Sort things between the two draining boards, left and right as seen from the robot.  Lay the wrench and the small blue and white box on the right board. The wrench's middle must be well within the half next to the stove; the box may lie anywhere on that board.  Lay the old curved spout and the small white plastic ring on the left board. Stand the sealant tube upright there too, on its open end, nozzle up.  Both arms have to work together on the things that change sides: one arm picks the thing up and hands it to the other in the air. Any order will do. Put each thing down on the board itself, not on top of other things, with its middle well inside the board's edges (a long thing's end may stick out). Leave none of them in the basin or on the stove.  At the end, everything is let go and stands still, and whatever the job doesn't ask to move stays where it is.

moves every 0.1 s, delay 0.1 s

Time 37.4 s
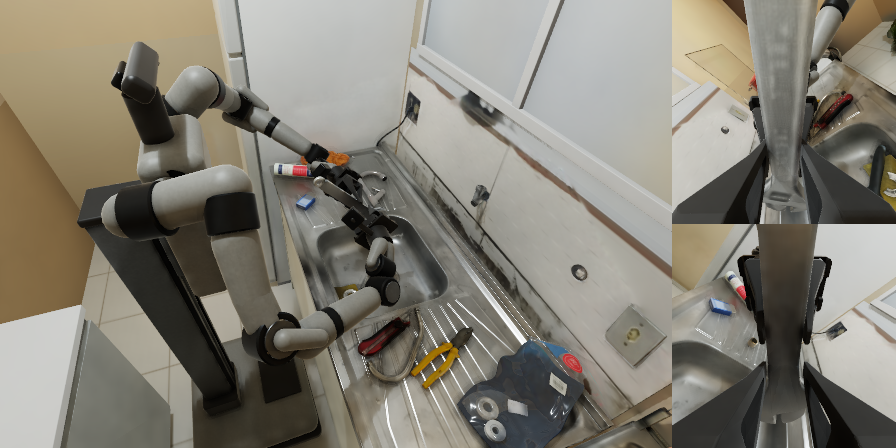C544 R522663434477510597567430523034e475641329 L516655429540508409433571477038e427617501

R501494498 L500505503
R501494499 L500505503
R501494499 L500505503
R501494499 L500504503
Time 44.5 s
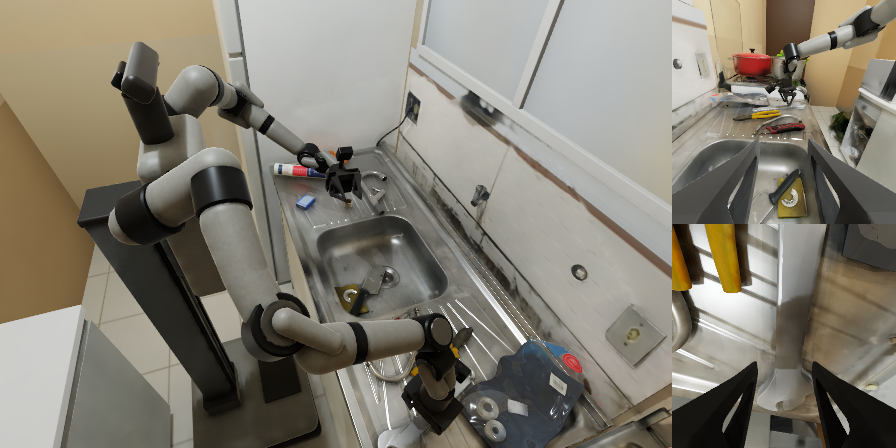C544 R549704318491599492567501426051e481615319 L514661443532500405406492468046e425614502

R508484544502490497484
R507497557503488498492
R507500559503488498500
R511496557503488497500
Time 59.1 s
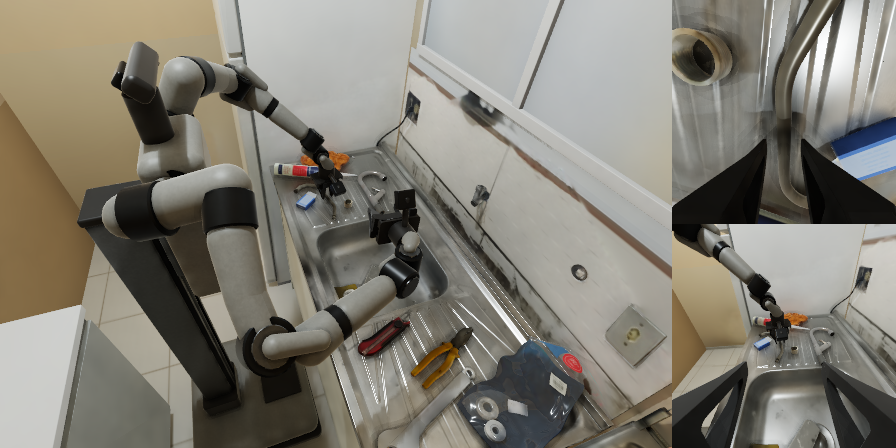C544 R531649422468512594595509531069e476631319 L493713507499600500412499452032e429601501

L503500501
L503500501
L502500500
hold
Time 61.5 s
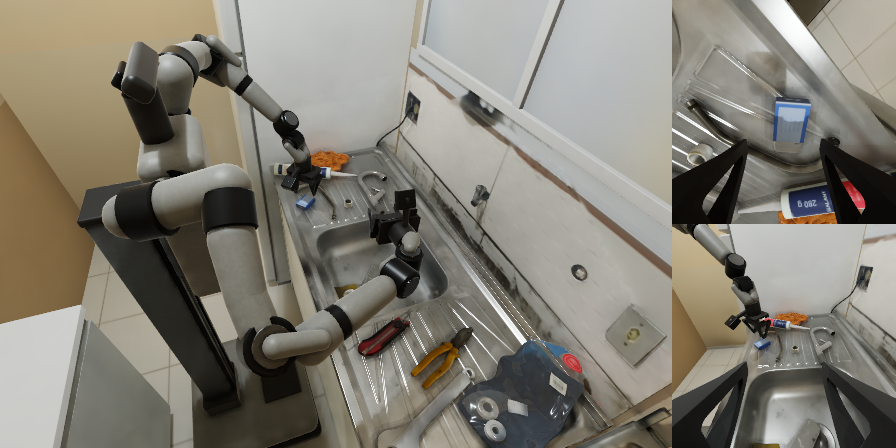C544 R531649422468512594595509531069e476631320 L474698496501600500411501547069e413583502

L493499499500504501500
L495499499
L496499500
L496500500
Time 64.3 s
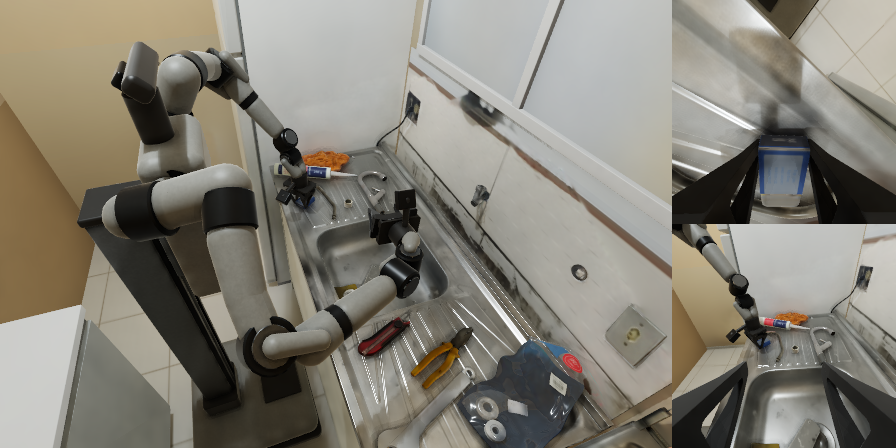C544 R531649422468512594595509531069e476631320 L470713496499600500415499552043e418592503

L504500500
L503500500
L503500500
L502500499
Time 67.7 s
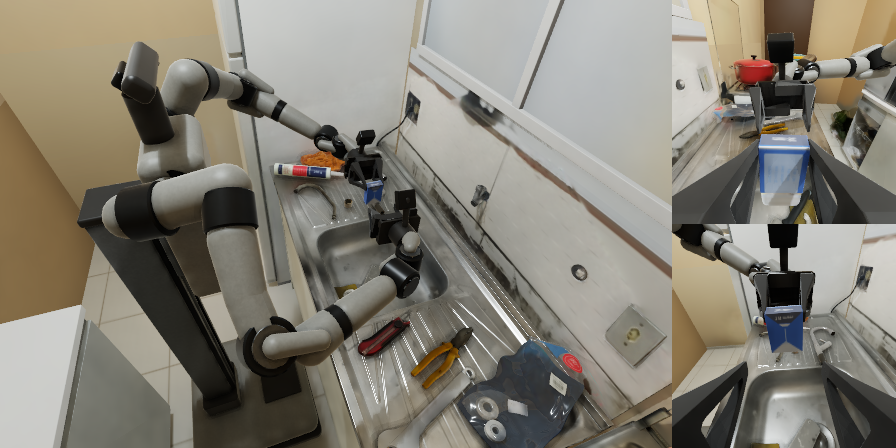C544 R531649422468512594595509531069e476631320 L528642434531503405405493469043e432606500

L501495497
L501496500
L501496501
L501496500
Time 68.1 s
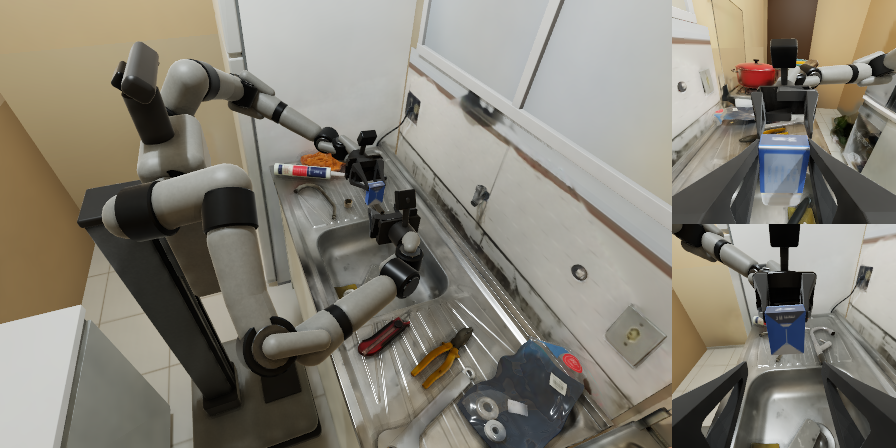C544 R531649422468512594595509531069e476631320 L529642433532501405406492468043e433607500

L500497500
L499498500
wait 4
R497502510
R495504519
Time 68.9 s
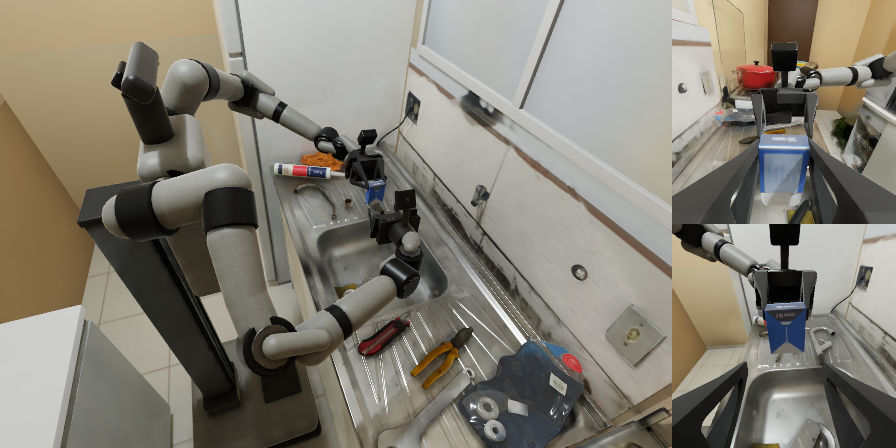C544 R531649422468512594595509531069e476631320 L529641432532500405406491468043e433607500

R495504522
R495502518
R497501514
R497501512
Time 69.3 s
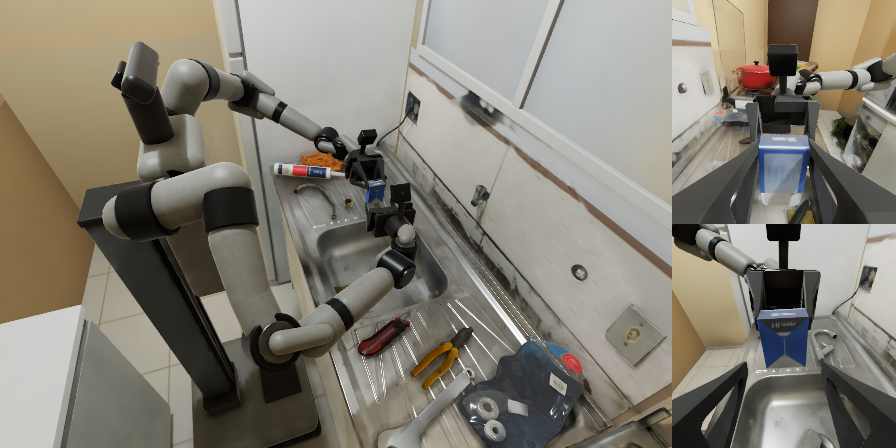C544 R530650429468512594594509532069e477634323 L529641432532500405406491468043e433607500

R496501510
R497500509
R497500508
R497500509
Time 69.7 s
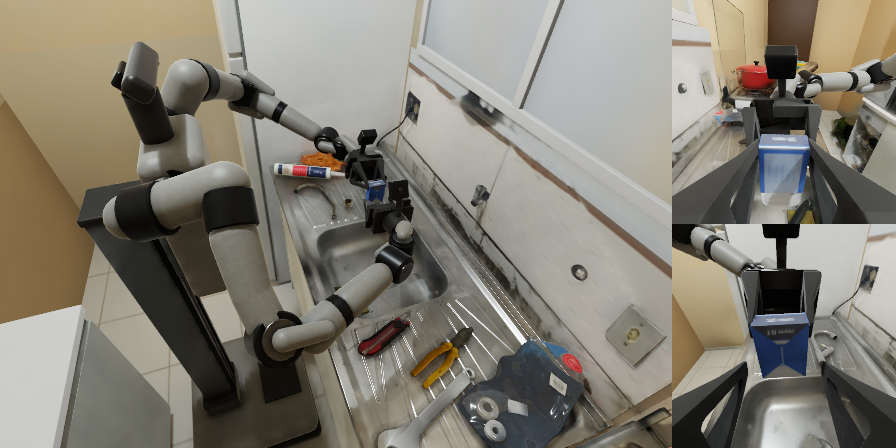C544 R529650432468512594595509531069e478635325 L529641432532500405406491468043e433607500

R496501509
R497500507
R498500503499500500461
R499500501499500500461
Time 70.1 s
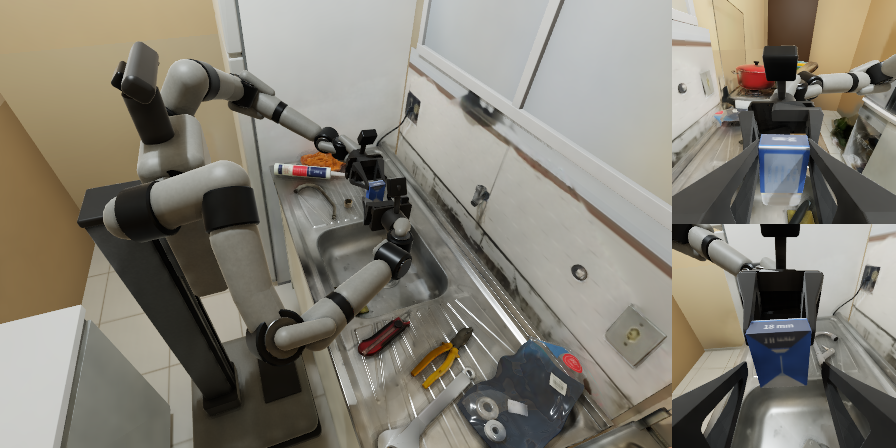C544 R528650435468512594595509531062e478635326 L529641432532500405406491468043e433607500

R498500501500500500475
R500501501500500500487
R500501501500500500487
R499501501500500499487
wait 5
L500500500500500500524
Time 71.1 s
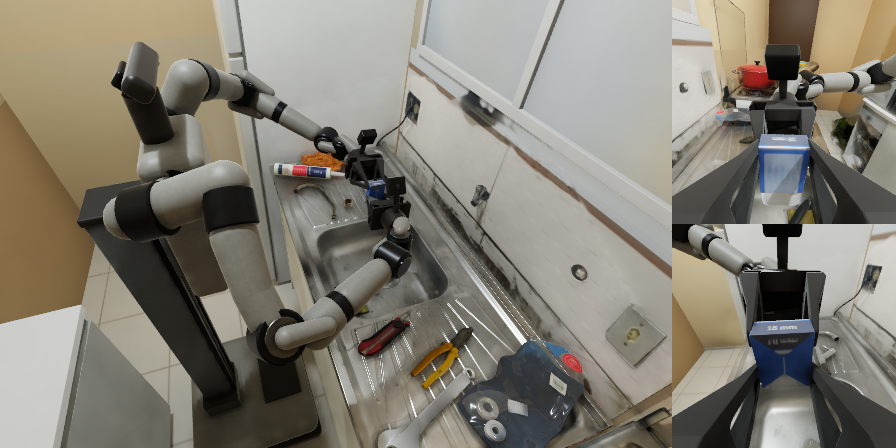C544 R528650435467513594594509532044e478635326 L529641433532500405406491468043e433607500

L500500500500500500524
L501500500500500500518
hold
hold
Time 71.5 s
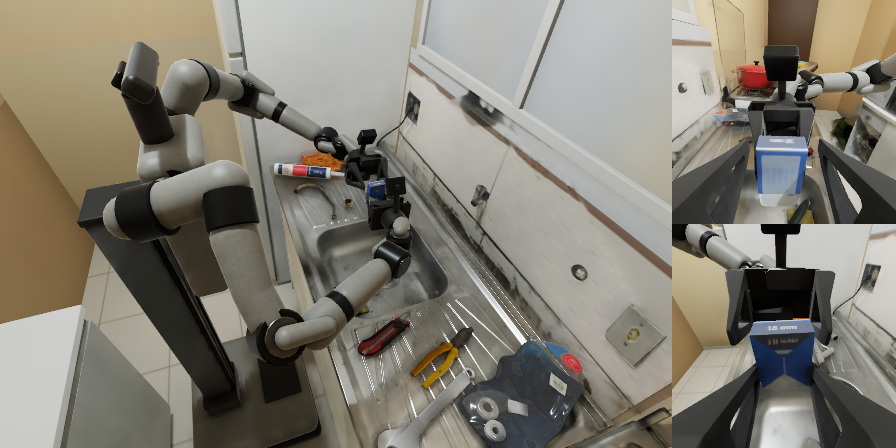C544 R528651435468513594595508531044e478635326 L528641433532500405406491468066e433607500

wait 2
R503499491 L498500508
R506499481 L495500515
R510504463496499499490 L491502530501498501500
R512510451492499497490 L488503542502497502500
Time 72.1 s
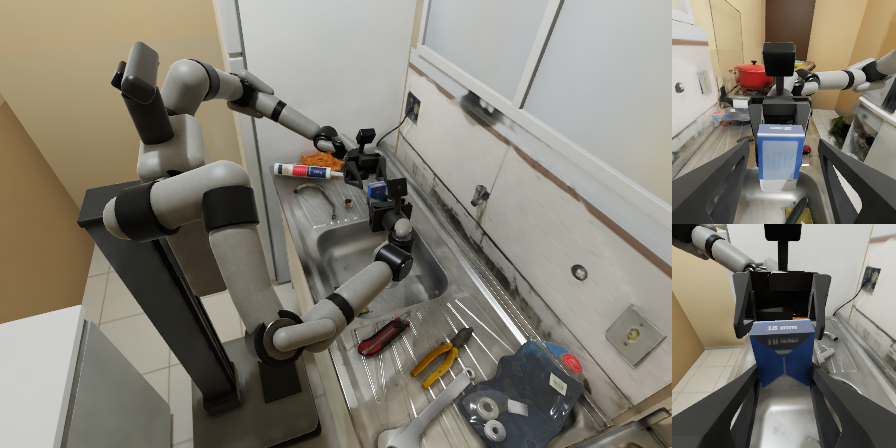C544 R529650431467513593594508532044e478633324 L527641435531501405405491470066e431606501

R510519446485499493490 L483511547507493507506
R504525447479498491490 L481517547511490511506
R502528447476497489490 L479521545514488514500
R502525449476496489490 L480521544515488514500
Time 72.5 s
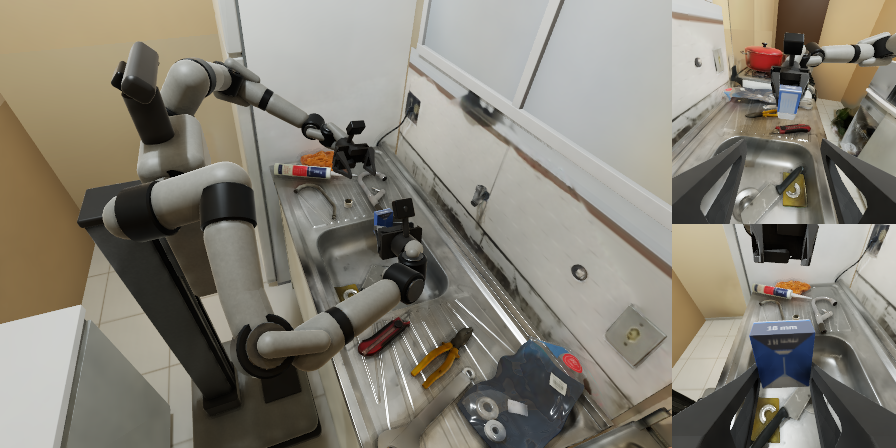C544 R532658411468536587594506532044e476622315 L520646452538514409410484460071e422599504

R502524449476496489490 L479521542515488514500
R502523449476496488490 L479521543516488514500
R502523449477496488490 L478522543516488514500
R502524449477497489490 L479521543515488513500
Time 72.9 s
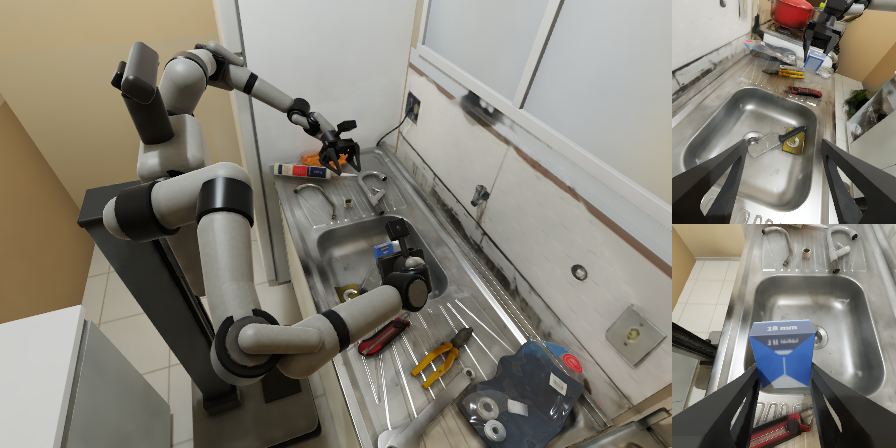C544 R533669390472568568593502536044e473610309 L512655468546540421421476443071e413588504

R502524450476497489490 L479521542515488513500
R501524450476497489490 L478522542515488514500
R502524449477497489490 L478521542515489514500
R503525447476498489490 L478520542516489514500
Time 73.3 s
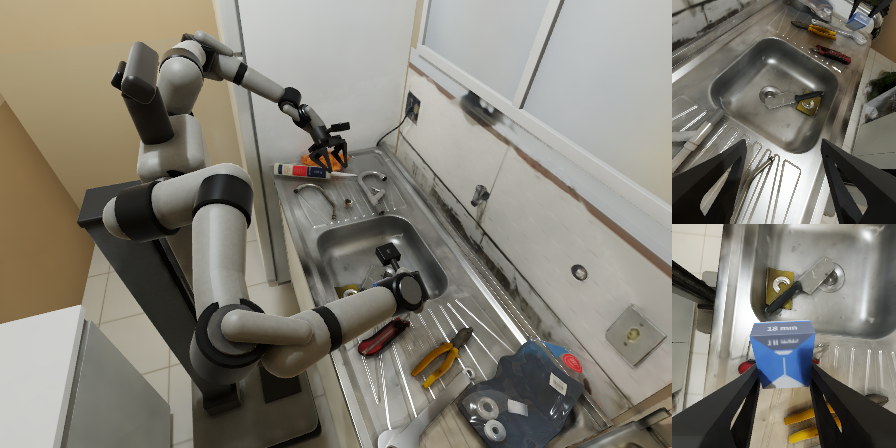C544 R534678370482590541591499542044e471600306 L503664484546564438437475427071e407582503

R501526447476498489490 L478521542516488514500
R499526449477498490490 L477521543516488514500
R500528450478498490490 L477522543515489514500
R501531452478498490490 L477522545515488514500
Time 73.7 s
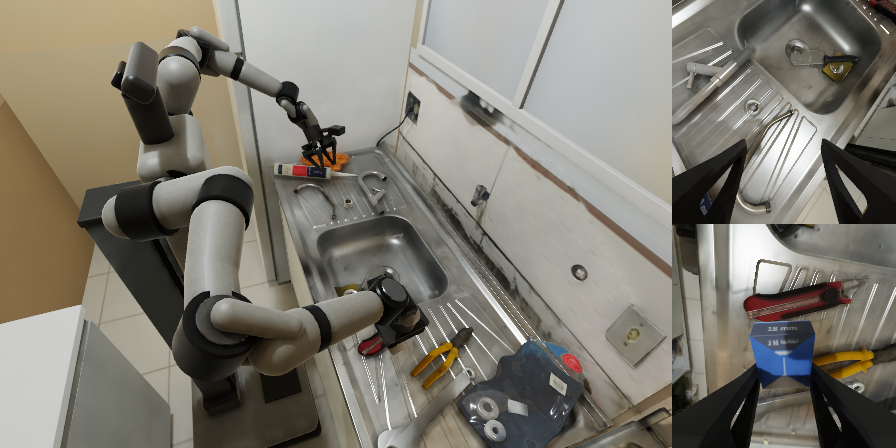C544 R536688350497600509589498546044e468595304 L494673499539583460453480414071e406580503

R499535468485499494490 L477522544516488514500
R498537482492500497490 L478522540516489514500
R499532494497500499490 L478522541515490514500
R499528496 L477522542515490514500
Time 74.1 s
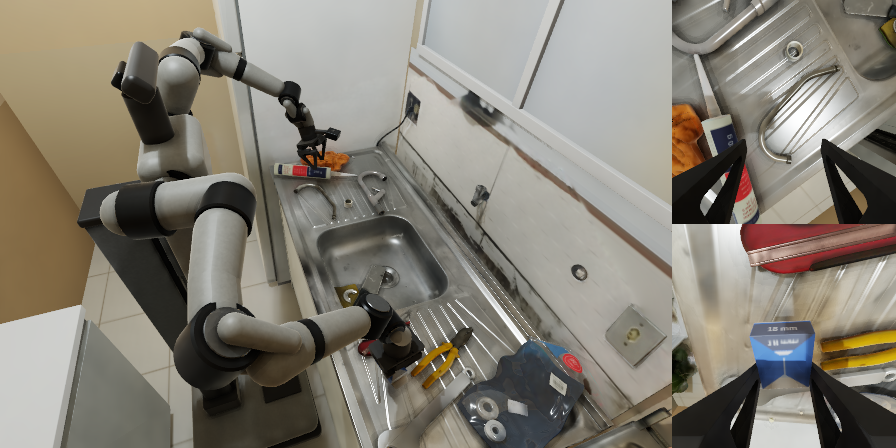C544 R536701338506599490587500548044e468601304 L485681516525595484471491405071e408581503

R500521499 L478522541515489514500
R499517500 L480521538514490513500
R499513501 L485516531512492510500
R500510500 L487513526510493509500
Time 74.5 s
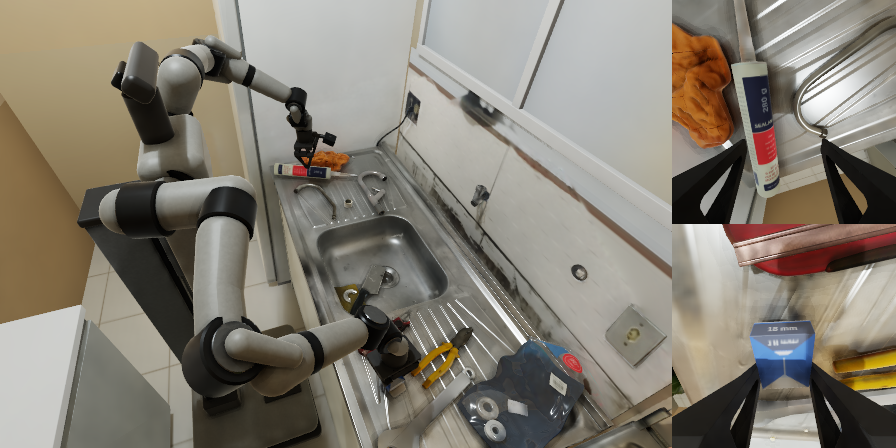C544 R536709338506599489588500548044e468608305 L476690531507600504486505401071e414586504

R499506499500500500519 L491509519507495506500
R499503499500500500519 L495506515506497504500
R500501499500500500515 L497502509504499502500
L499500506
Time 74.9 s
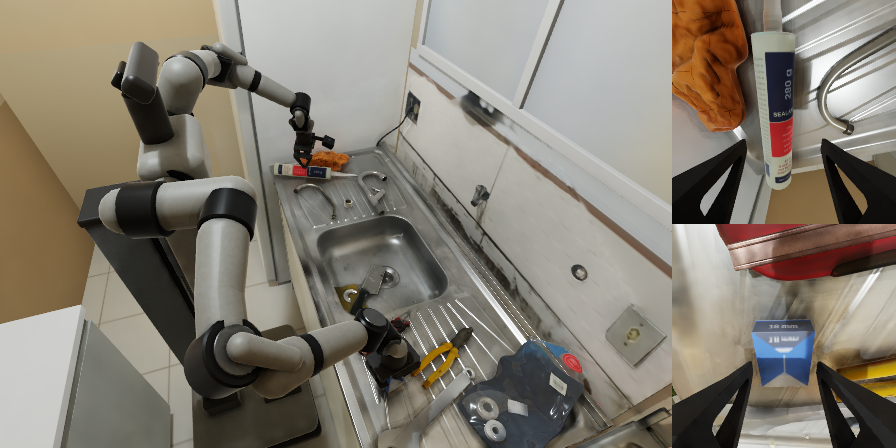C544 R535711338506599490588500548060e468610305 L472693537498599512491512401071e417590504

L499499505
L499499505
L500499504
L499499504
L499499504
L499500503
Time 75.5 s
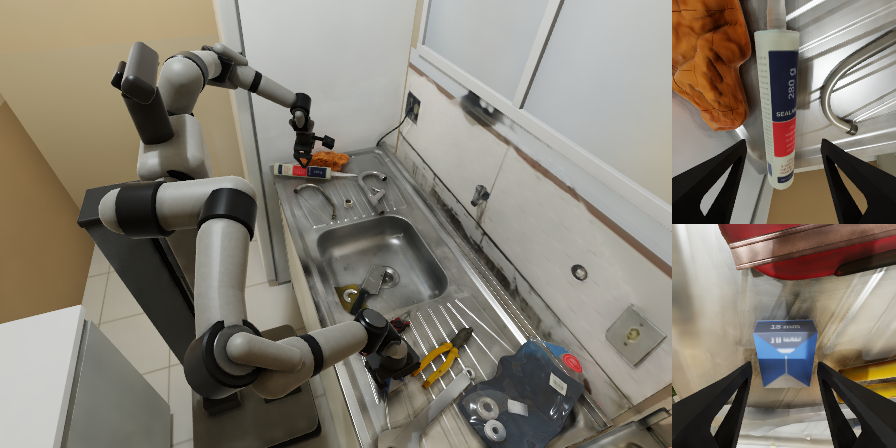C544 R535711338505599489588500548061e468610305 L472693538498599513491513401071e418590504

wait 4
R500488500 L496509504
R500477501 L492519507
R500466501 L490527506
R504459500 L494529502
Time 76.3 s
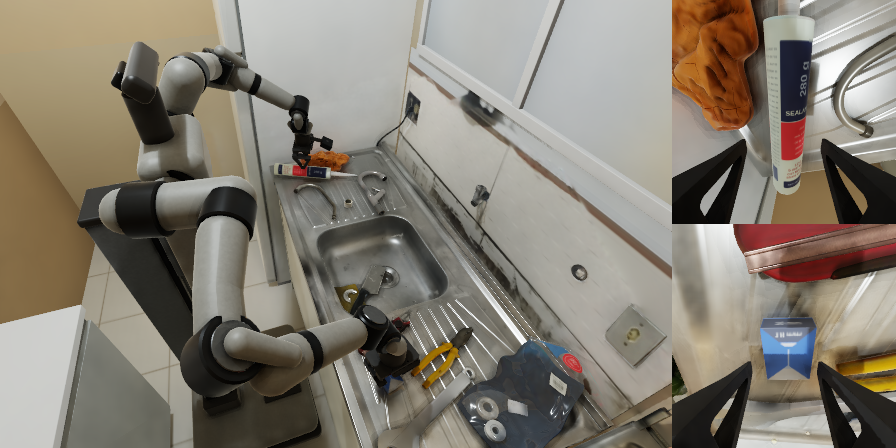C544 R534707338505599490588501548061e468606304 L470697541498599515492515401071e418592504

R502468499 L500522499
R500470500 L501521499
R497471503 L502520500
R499470504 L501520498
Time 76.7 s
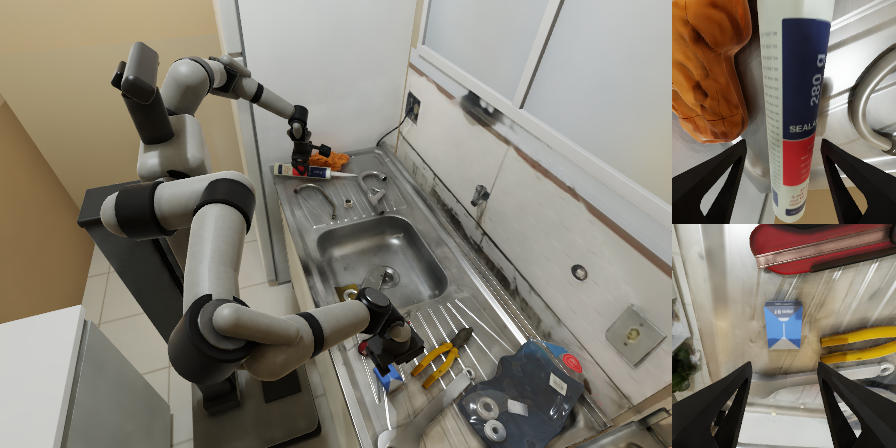C544 R535694340505599490587500548061e468595304 L469706543498599515492515401071e420598504

R501480500 L501513495
R497486500 L502505496498500500460
R495487501 L502501498499500500460
R497484502 L502500497499500500473
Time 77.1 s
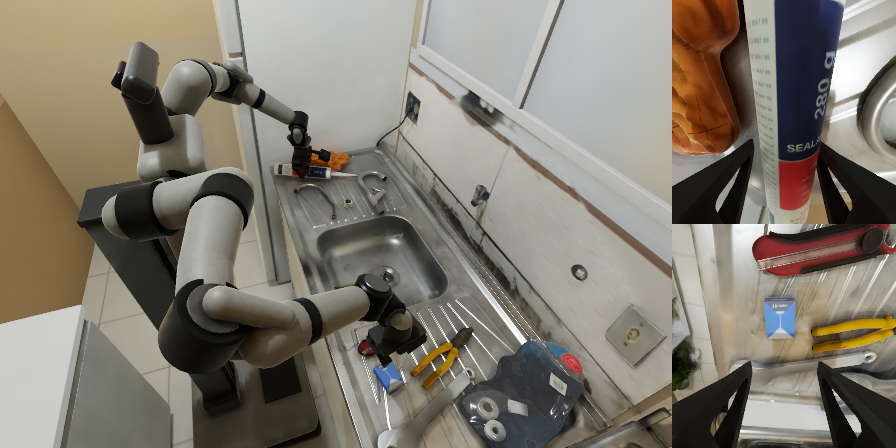C544 R535687341506599491587499549061e467589304 L468710543497599515492515401051e421601504

R499485500 L502500497499500500486
R498489500 L503501497499500500486
R497492500 L502501497499500500486
R497492500 L502501497
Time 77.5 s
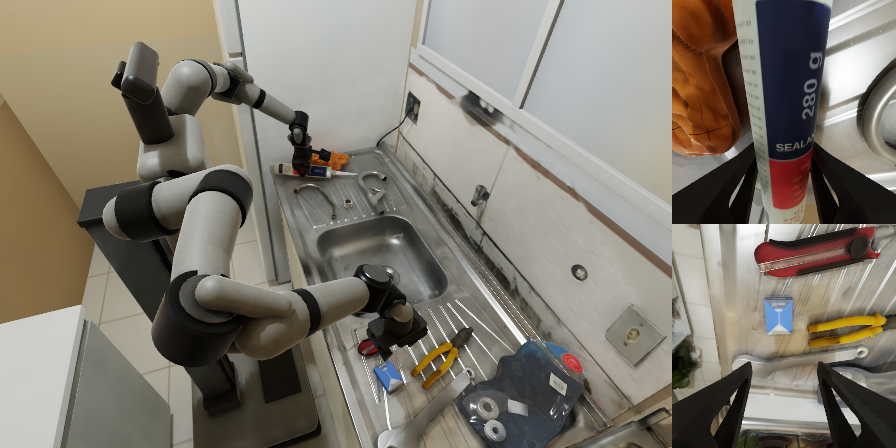C544 R535682342507599490587499549061e466585305 L468710543497599515492515401045e421601504

R497491500 L502500497
R497491500 L501501497
R497494499 L501501497
R497497498 L501501497
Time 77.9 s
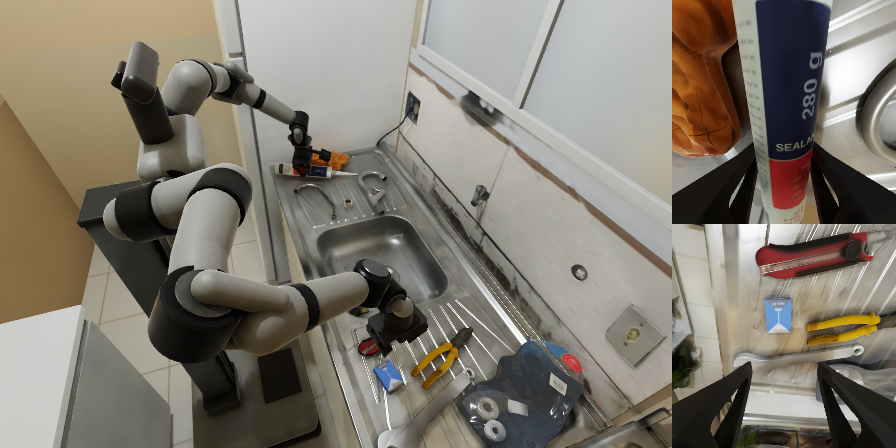C544 R535680343507599490587499549061e466584305 L469710543497599515492514401045e421601504

R497498499
R497498499
R499499499
hold
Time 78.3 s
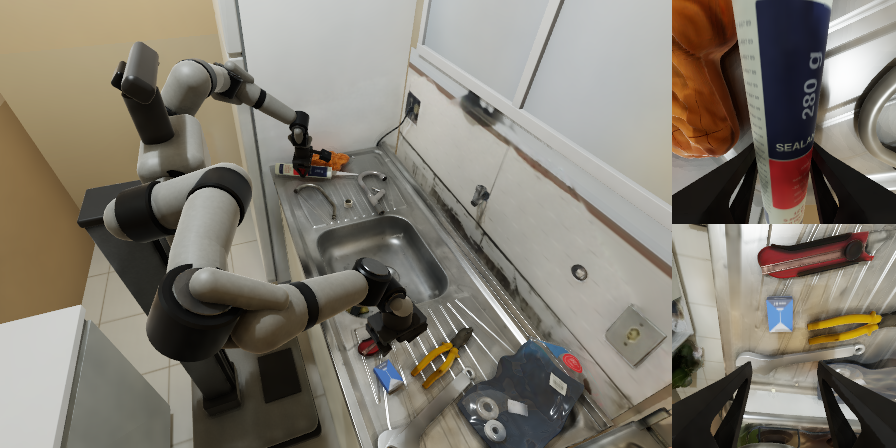C544 R534679343506599490588499548061e466583305 L469710543497599514492514401045e422601504

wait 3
L500490499
L501480498
L502462495
L500446501502499498490
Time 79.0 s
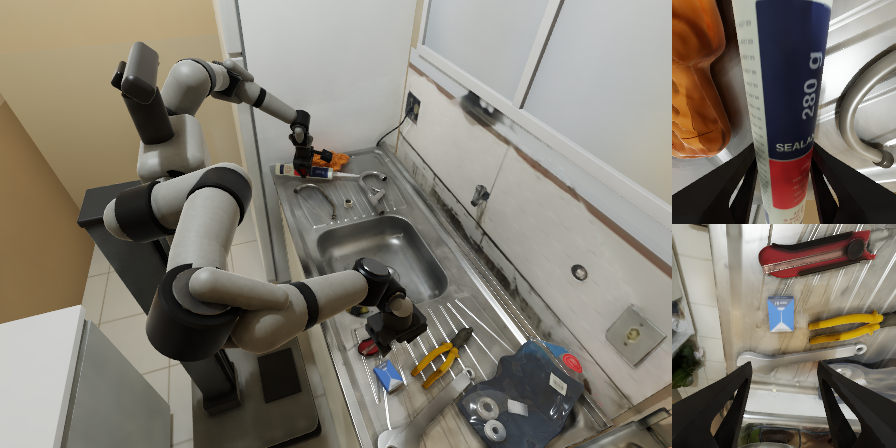C544 R534679342506599490588500548061e466583305 L470707539497599512491512401045e420598504

L503439498499501492490
L504440492497503488490
L504457486494505483490
L504475483491507480490
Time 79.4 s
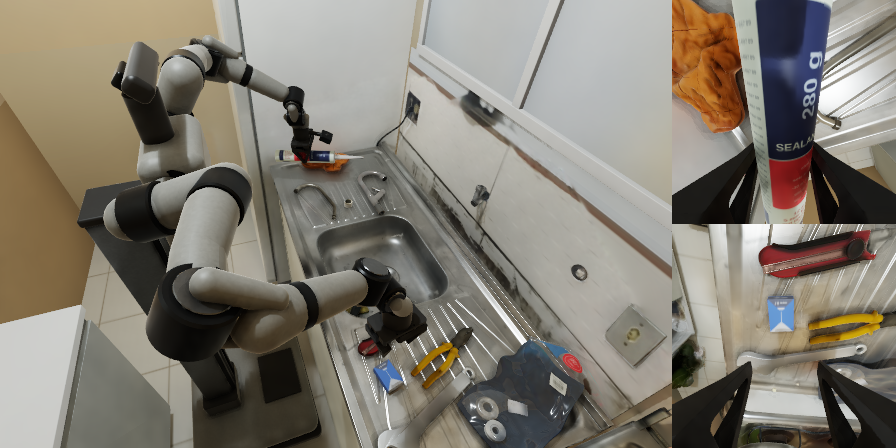C544 R534679342506599490588500548061e466583305 L474686533510599507487508401045e410585504

L500487481490507480490
L499490481490507480490
L501491481490507480490
L502491480490507480490
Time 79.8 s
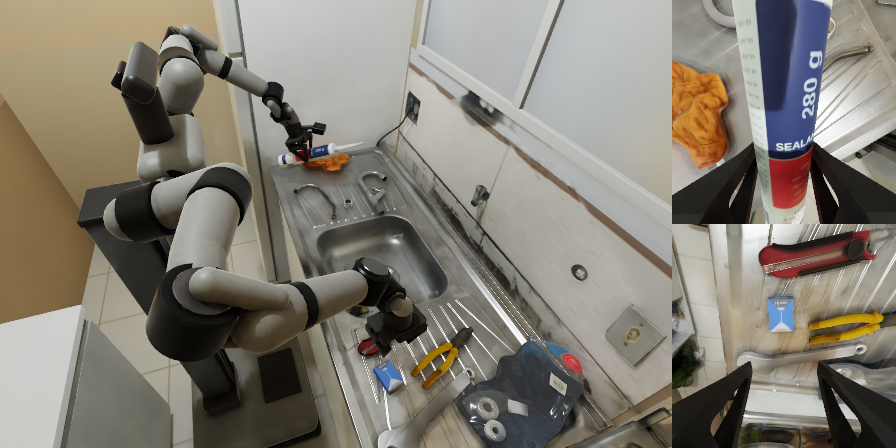C544 R534679342506599490588500548061e466583305 L477681524539591489475499403045e399578502

L503492479490507480490
L504493478489507480490
L503495478489507480490
L503495481489506480490
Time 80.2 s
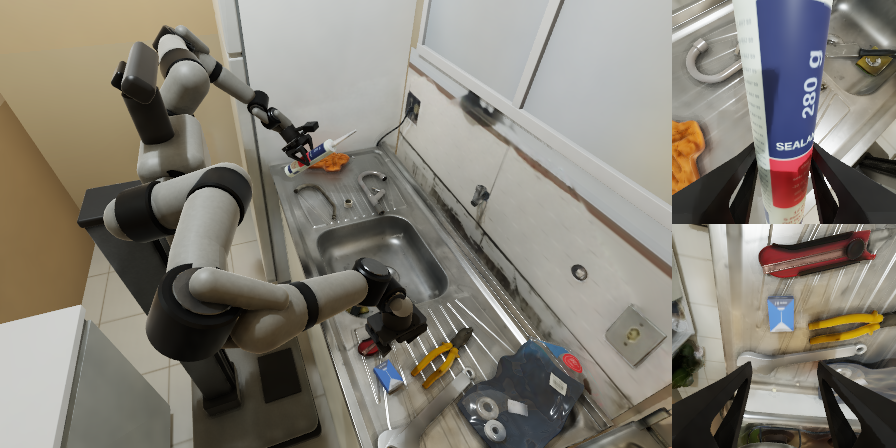C544 R534679342506599490588500548061e466583305 L481677512561572469461493408045e395578501

L501497483490506481490
L503498481490507480490
L506499477489508479490
L506500475488508480490
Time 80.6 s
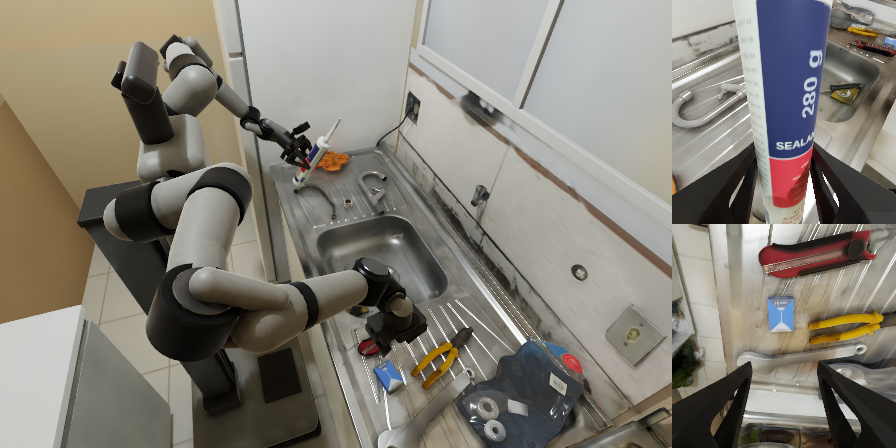C544 R534679342506599490588500548061e466583305 L482675504574546452449493414045e397586503

L508498478489507480490
L509496479489507479490
L507498482491506482490
L505500485492505486490
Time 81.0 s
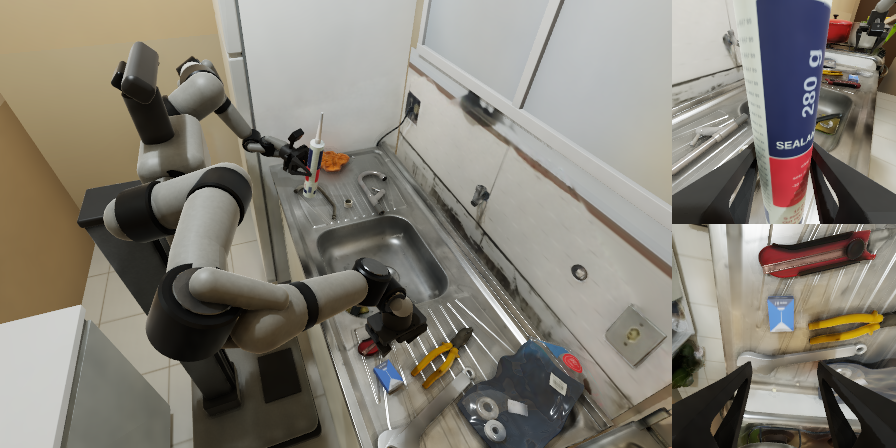C544 R534679342506599490588500548061e466583305 L485675494577516438437496422045e402600505

L504498491495503490490
L504497496497501492490
L502497501499500495490
L502497504
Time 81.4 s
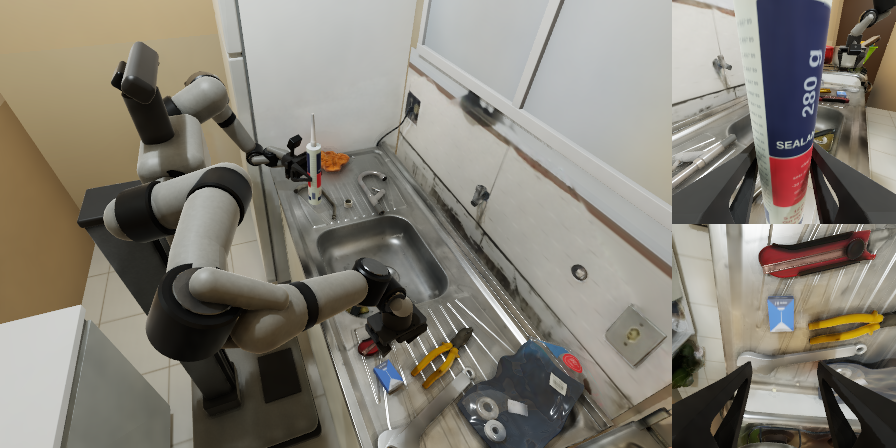C544 R534679342506599490588500548061e466583305 L486675489574501433433498426045e404609505

L501497505
L502496505
L502496505
L502496505
L502497505
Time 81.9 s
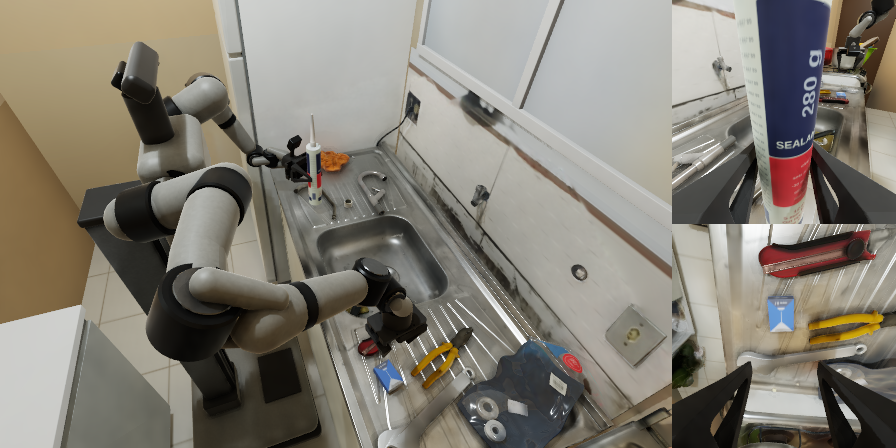C544 R534679342506599490588500548061e466583305 L486675489574500433433499426045e404610505

L501498503
L501498502
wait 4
L500509501
L500518501
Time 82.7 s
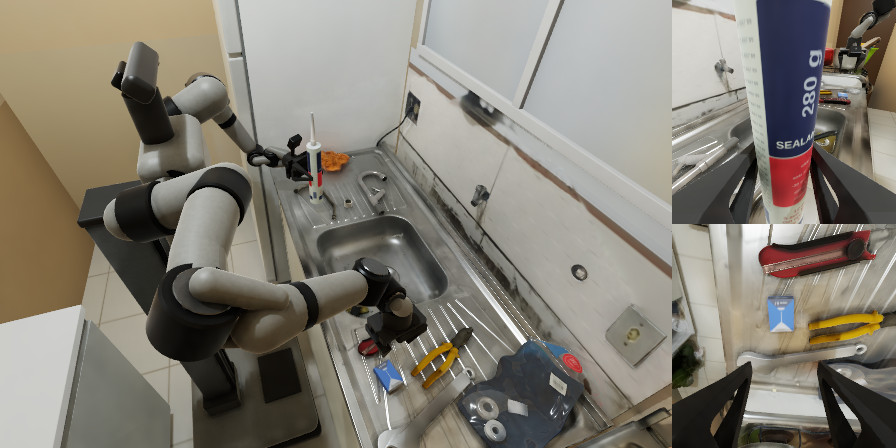C544 R534679342506599490588500548061e466583305 L487674490575500433433500425045e405610505

L499523498
L498520492
L498517494
L499509497
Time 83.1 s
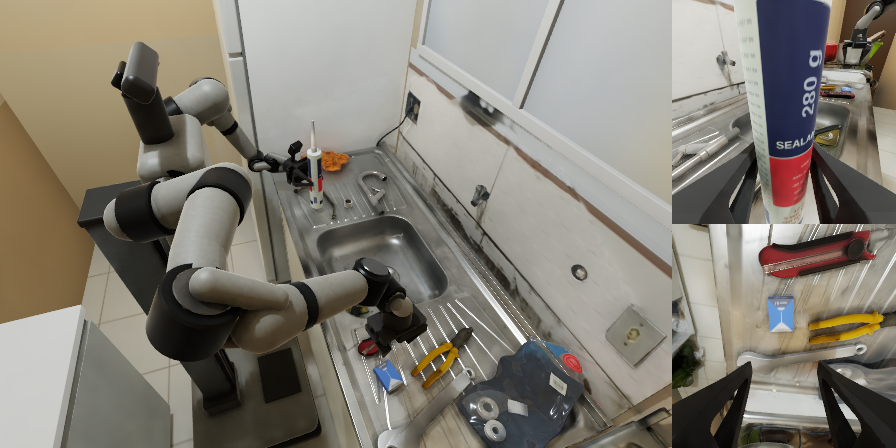C544 R534679342506599490588500548061e466583305 L487682490575501434434500425045e406616504

L500506497
L500508497
L499510496
L499510495
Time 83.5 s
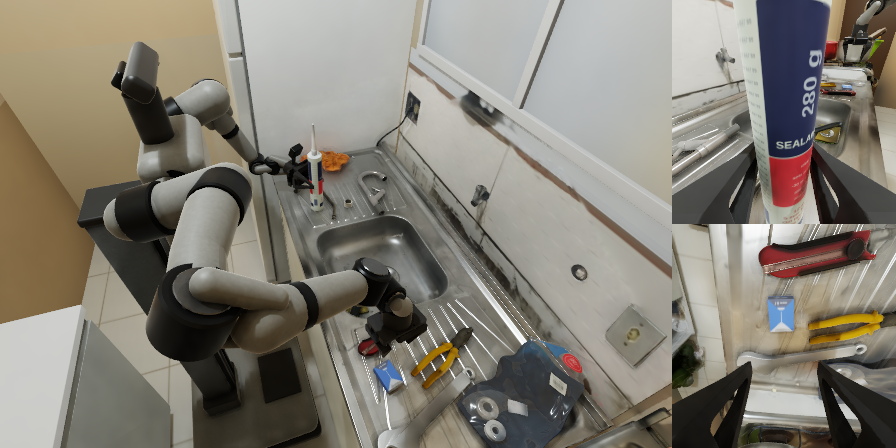C544 R534679342506599490588500548061e466583305 L487684491575501434434500425045e406619504

L499509496
L499508497
L498507497499501501536
L498505497499501501536
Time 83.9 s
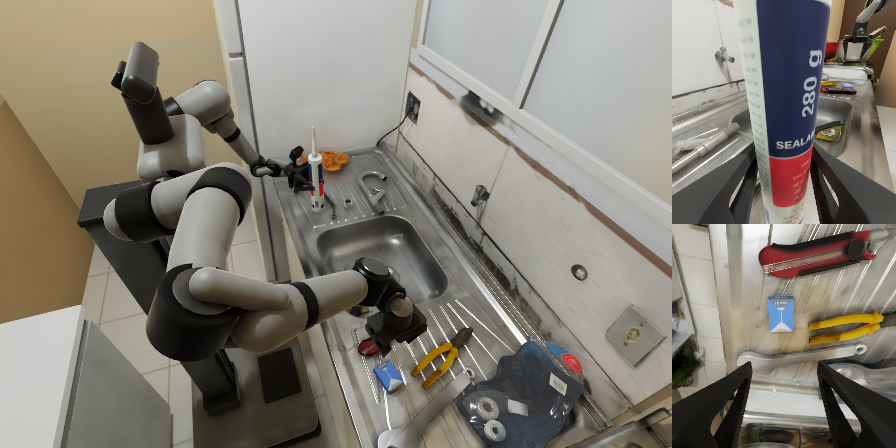C544 R534679342506599490588500548061e466583305 L488686491575500434434501425049e407621503

L497505496499501502527
L496506496499501502507
L496506496
L496506495
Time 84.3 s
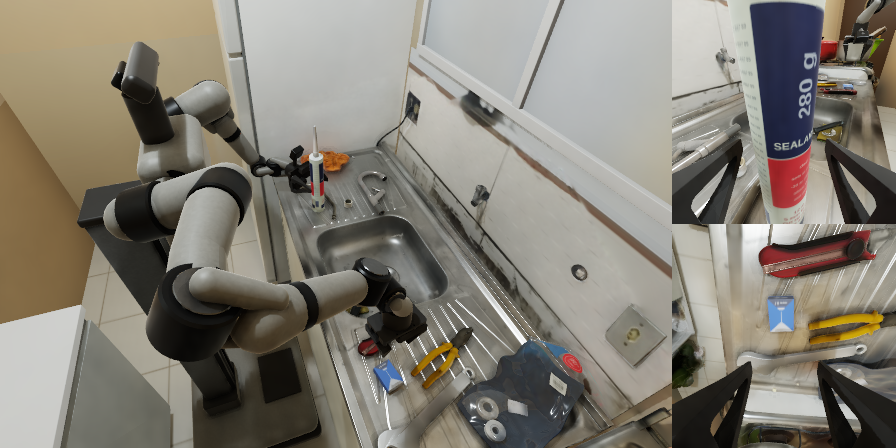C544 R534679342506599490588500548061e466583305 L488686491575500434434502425079e407621503

L497505496
L498504497
L498503498
L498502499
hold
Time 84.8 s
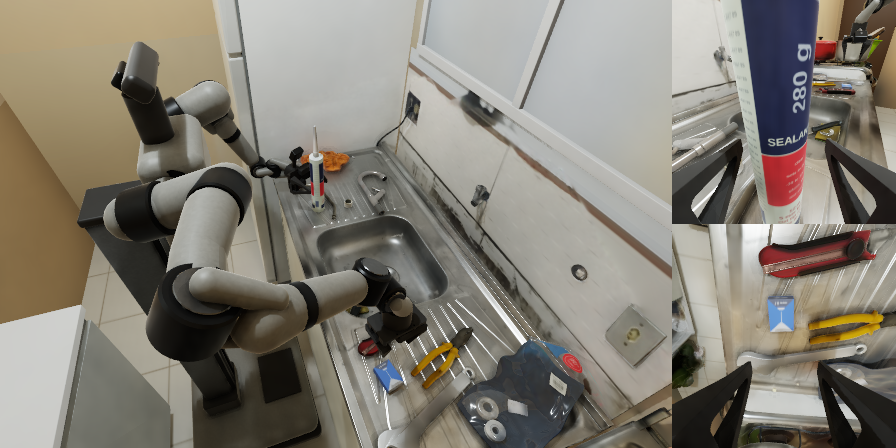C544 R534679342506599490588500548061e466583305 L487686490575500434434501425079e407622503

hold
L493500507
L486500513
L474496521
L466490527
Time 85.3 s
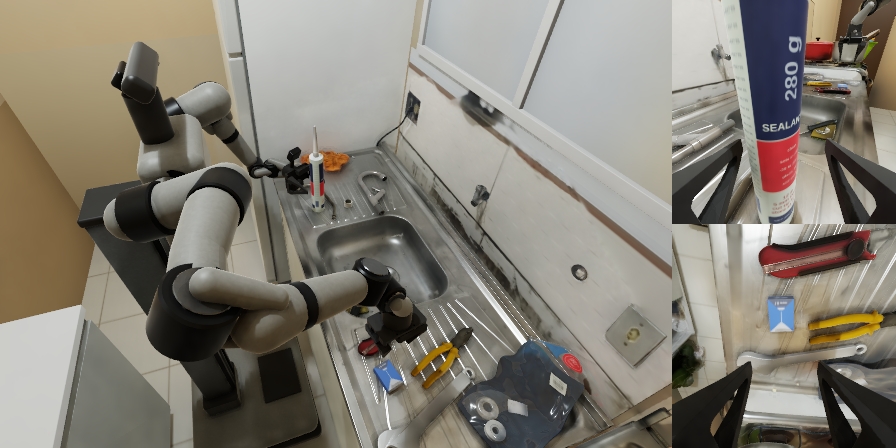C544 R534679342506599490588500548061e466583305 L483687492574499433433499426079e405621503

L466483520
L470478510
L479480505
L484487504
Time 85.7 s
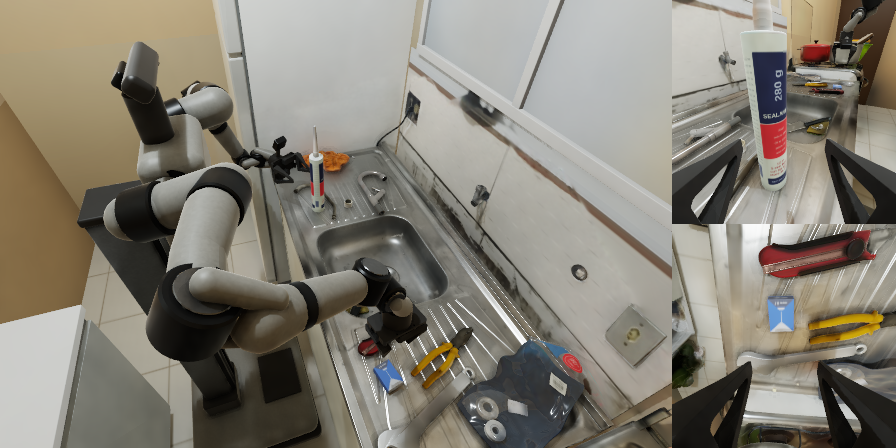C544 R534679342506599490588500548061e466583305 L471681499574500433433500426079e400615505

L491494501
L496498499
L499499499
L500498499
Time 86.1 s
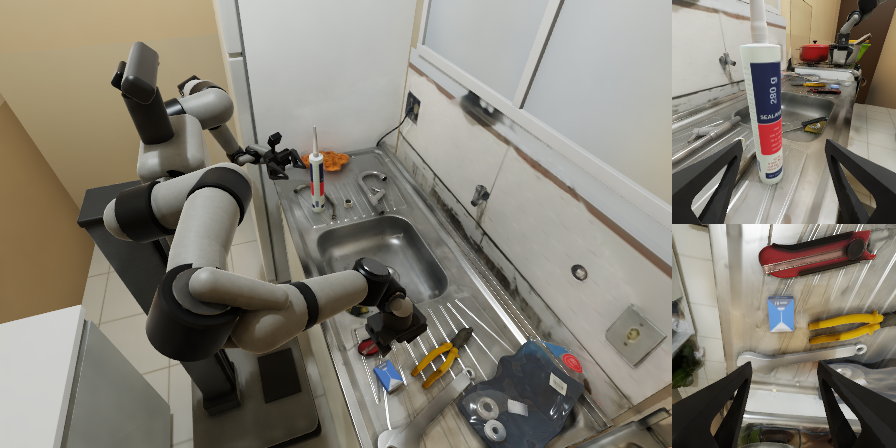C544 R534679342506599490588500548061e466583305 L468679500574500433433500426079e398612505

L500498499
L500498499
hold
hold
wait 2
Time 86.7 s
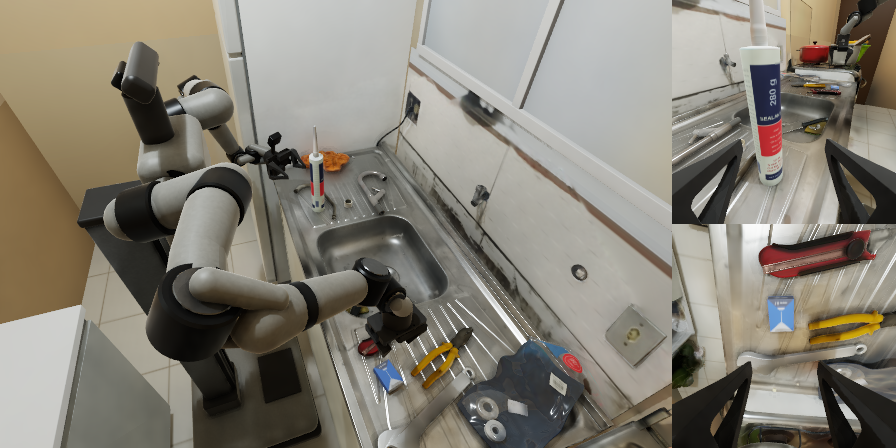C544 R534679342506599490588500548061e466583305 L468678500575500433433500425079e398611505

hold
hold
hold
hold
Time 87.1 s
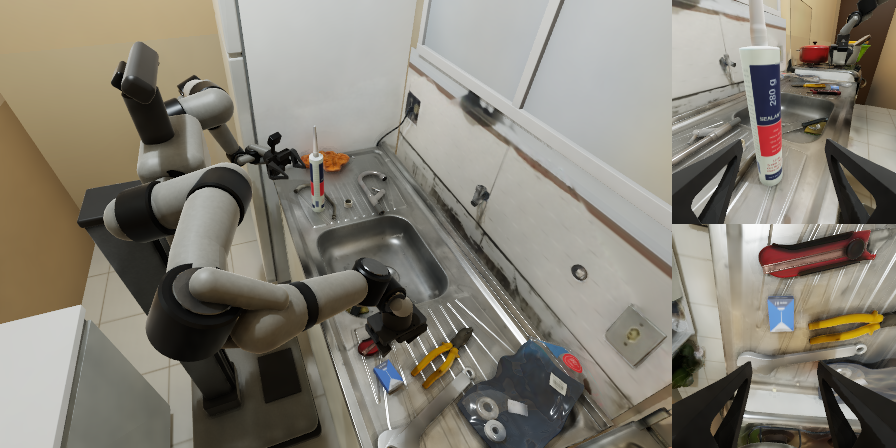C544 R534679342506599490588500548061e466583305 L468678500575500433433500425079e398611505

hold
hold
hold
hold
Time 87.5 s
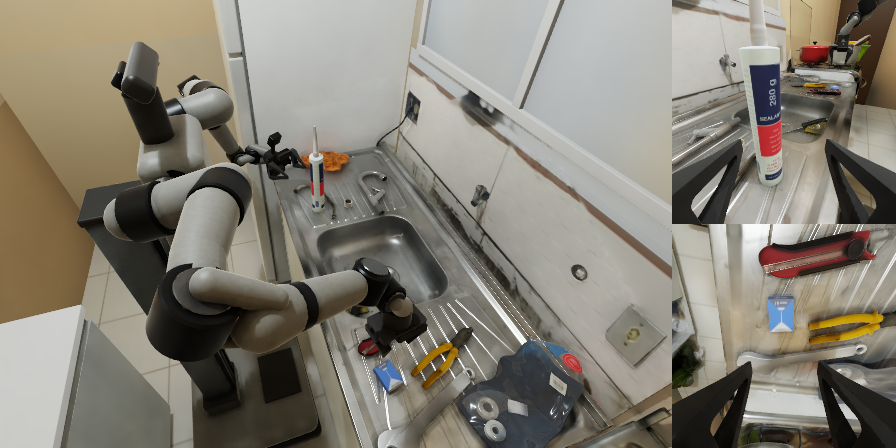C544 R534679342506599490588500548061e466583305 L468678500575500433433500425079e398611505

hold
hold
